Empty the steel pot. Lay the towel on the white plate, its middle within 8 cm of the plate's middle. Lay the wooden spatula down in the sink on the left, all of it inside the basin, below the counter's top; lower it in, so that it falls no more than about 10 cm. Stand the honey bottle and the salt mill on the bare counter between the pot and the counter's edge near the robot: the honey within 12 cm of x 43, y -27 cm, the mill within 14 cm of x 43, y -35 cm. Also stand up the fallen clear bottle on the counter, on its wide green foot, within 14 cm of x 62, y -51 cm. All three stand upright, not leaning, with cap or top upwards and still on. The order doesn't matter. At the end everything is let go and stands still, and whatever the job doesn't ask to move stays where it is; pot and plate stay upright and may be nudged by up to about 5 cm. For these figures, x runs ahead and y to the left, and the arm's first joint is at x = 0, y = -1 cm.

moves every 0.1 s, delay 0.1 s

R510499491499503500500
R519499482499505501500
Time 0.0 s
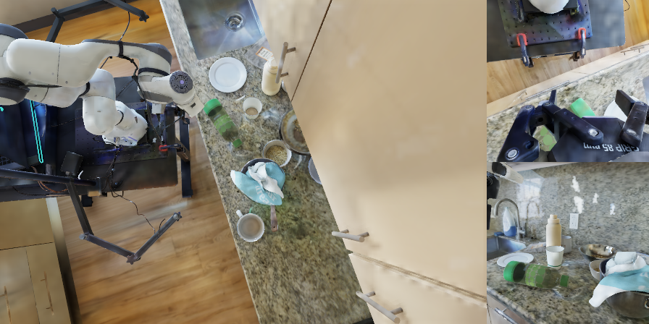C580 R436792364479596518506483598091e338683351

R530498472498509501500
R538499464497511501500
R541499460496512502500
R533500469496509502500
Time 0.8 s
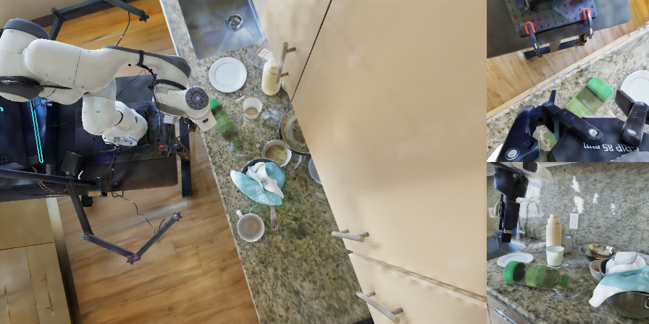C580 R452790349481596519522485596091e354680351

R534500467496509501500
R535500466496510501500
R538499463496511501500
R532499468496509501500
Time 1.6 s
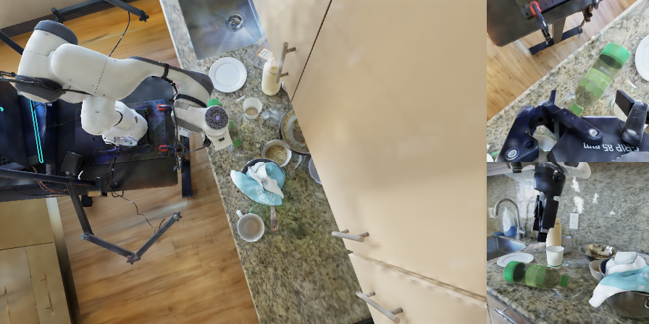C580 R470789332484597518538489592091e371680350

R533498470498510499500
R535498469499510498500
R539497467499511497500
R533498472500510497500
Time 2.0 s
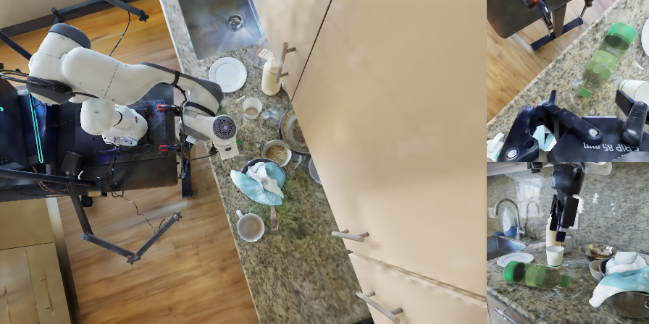C580 R478788323488598517545490589091e379681349

R534499471500510497500
R536499470500511496500
R540497467500511496500
R533498472500509496500
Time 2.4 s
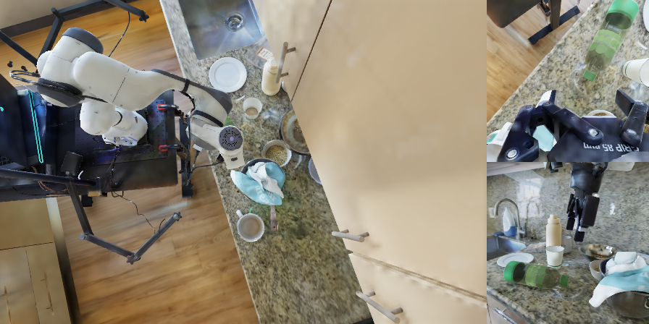C580 R487788315493598517552489585091e386683347

R534498471500509496500
R536498469501510495500
R540497466501511494500
R533498471501509495500
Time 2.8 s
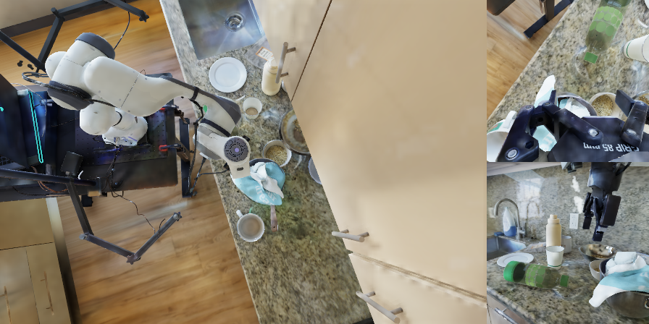C580 R495787307499598518557486581091e392685345

R534498470500509495500
R536498469500510495500
R540496465500511494500
R533497471501509495500
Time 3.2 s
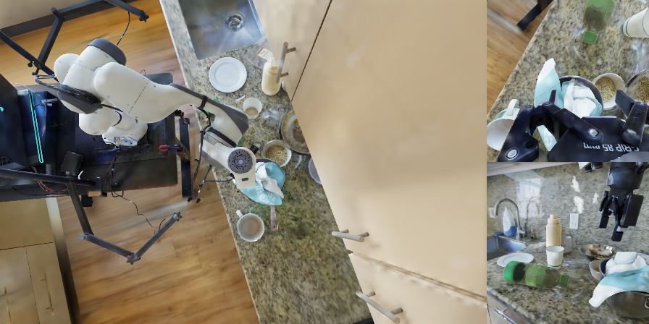C580 R504786298505598518563483576091e398688343

R532498471501509495500
R531498473501508495500
R530498474500508495500
R527498476500507496500
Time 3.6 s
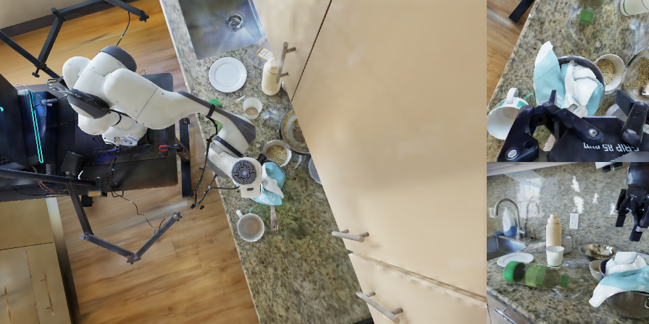C580 R511785291511598517567480572091e404691340

R524499480500507496500
R519499485501505497500
R516499487501505497500
R514499488501504498500
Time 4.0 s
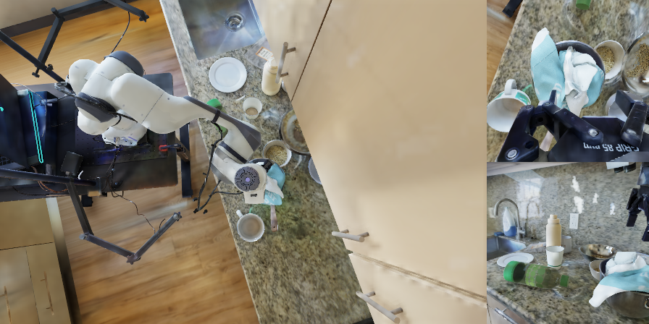C580 R516785287514598517569478569091e407694339

R513498489501504498500
R513498489501504498500
R512499490501505498500
R512499490501505498500
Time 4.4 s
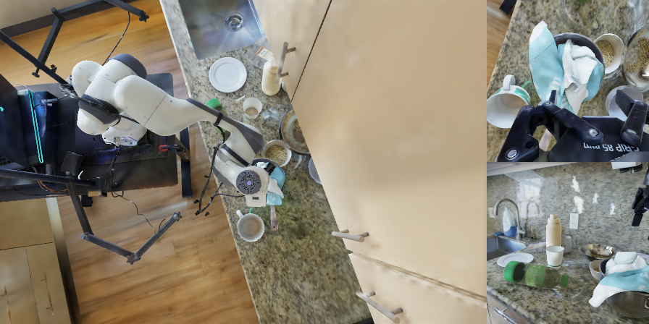C580 R519784284516597517570477568091e409695338

R510499492501504498500
R508499494501503499500
R506500495
R505500496
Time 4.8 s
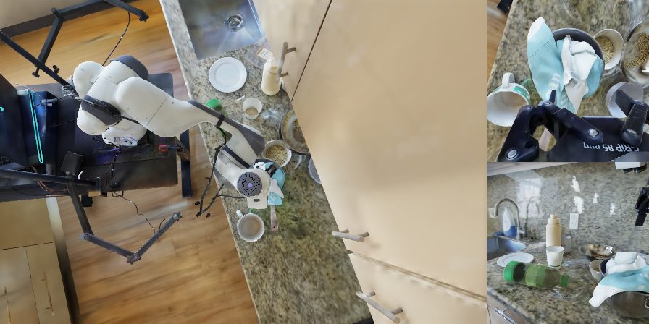C580 R520784283517597516571477567091e410696337

R504500497
R504499497
R503499498
R502500499
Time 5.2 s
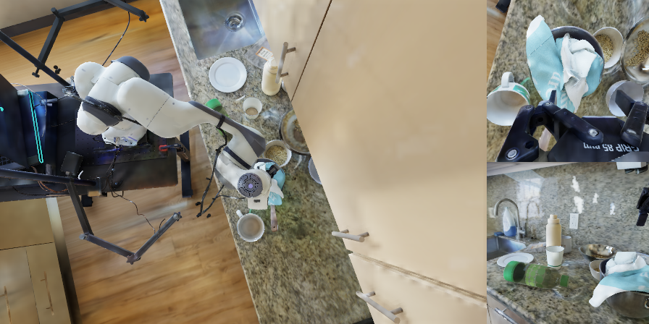C580 R521784282517597516572476566091e410696337

hold
hold
hold
hold
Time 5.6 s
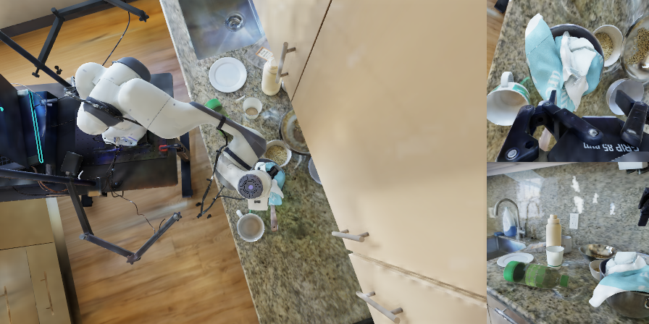C580 R521784282517597517572476565091e411697336

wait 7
R500510500
R500522501500499500500
R500536501500498499500
R500548501499497499500
R501539499498497498500
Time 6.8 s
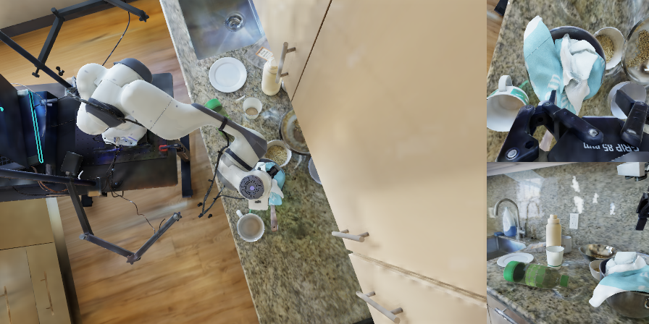C580 R521791283516597518572476565091e412698336

R501532499498497498500
R502525499498498497500
R503521500498498497500
R503522501498498497500
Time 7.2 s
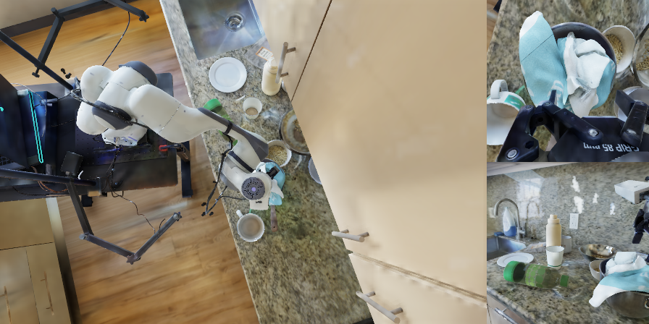C580 R522800284515597519572476565091e415701335

R503523501498498497500
R503524501498498498500
R503524501498498498500
R503522501498498497500
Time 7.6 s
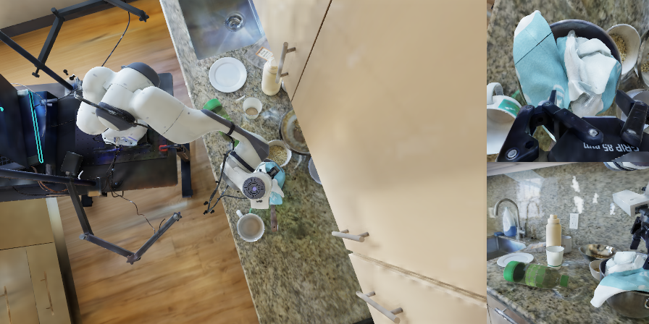C580 R522805285515597519572476565091e417702335

R503516500498498497500
R502511499498498497500
R500506498498498497500
R500504497498498497500
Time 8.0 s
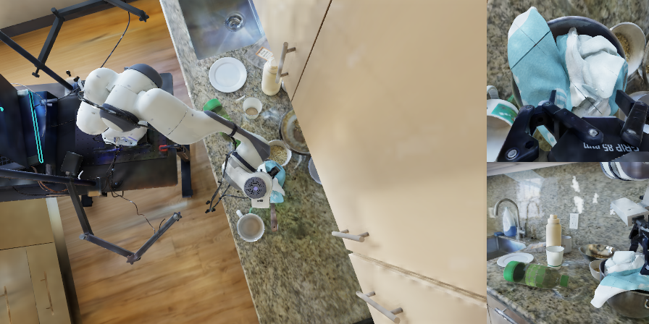C580 R523809285515597519572476565091e418703335

R500503497498498497460
R499502497497498498460
R498502499498499498460
R497502503499499499460
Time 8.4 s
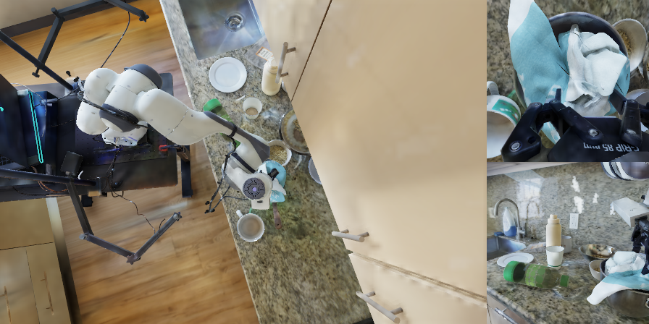C580 R524808283517597518571475566068e418703335

R497504506499499500460
R496509506499499501460
R495511506499499501460
R495511506500499501460
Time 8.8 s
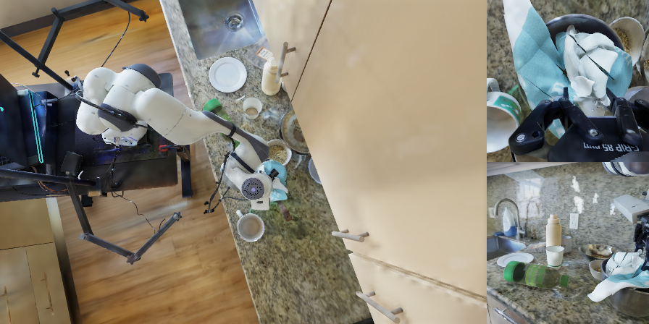C580 R524806283518597517570475566057e417703335

R496501506500499501460
R496492506
R496480507
R496469507
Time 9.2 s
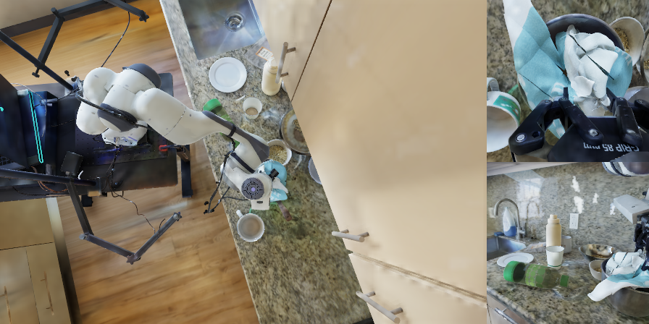C580 R524806283519597517570475567057e416702335

R495450507499499501490
R493434507499500500490
R490421508498501498490
R485416510497502496490
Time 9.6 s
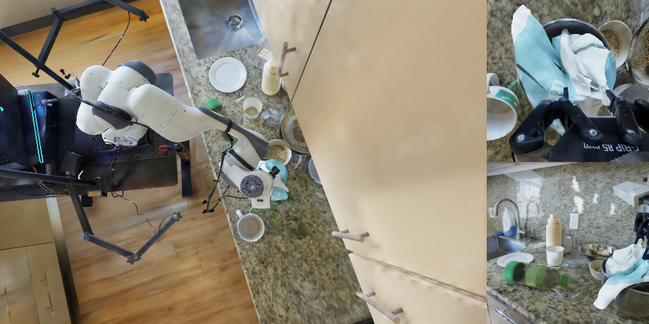C580 R525793285521596517568473568057e412698336

R479419511496502494490
R474426513495503493490
R473442513496503494490
R476456511496503495490
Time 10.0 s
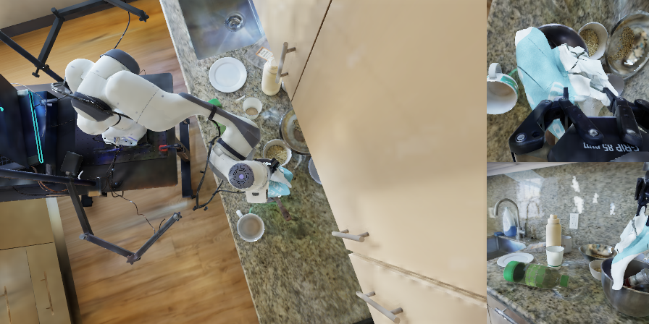C580 R523770288530594514566469568057e402691340

R481474506497503497490
R486487502498502499490
R490495499498502500490
R493497497498502501490
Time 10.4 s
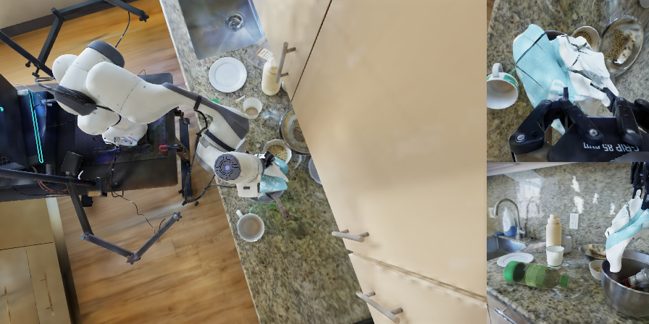C580 R520765290533594513566467568057e395687342

R494496497498502501490
R495494497498502501490
R495494498
R496495499
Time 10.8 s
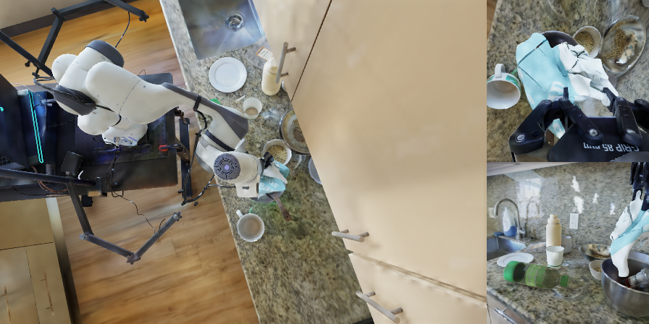C580 R519765289532594512566469568057e395686342

R497497500
R498499500
hold
hold
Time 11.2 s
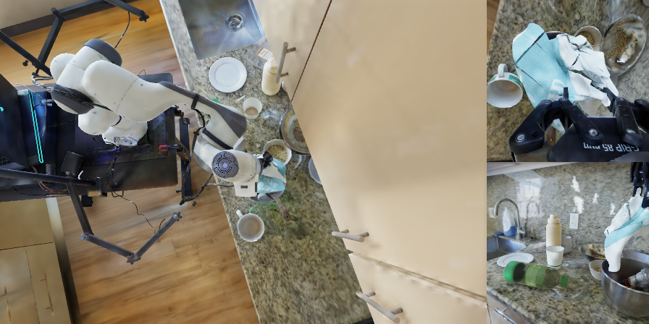C580 R518763289532594511567469567057e394686343

hold
hold
hold
hold
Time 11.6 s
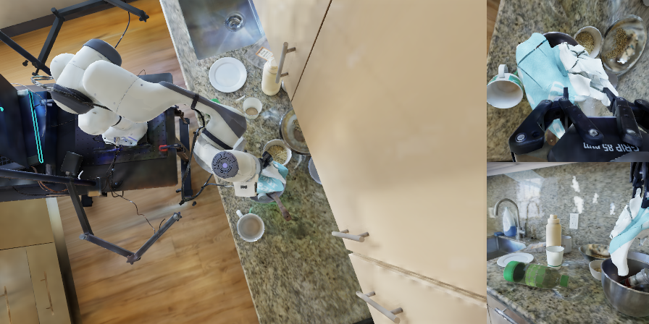C580 R518764289532594511567469567057e394686343

hold
hold
hold
hold
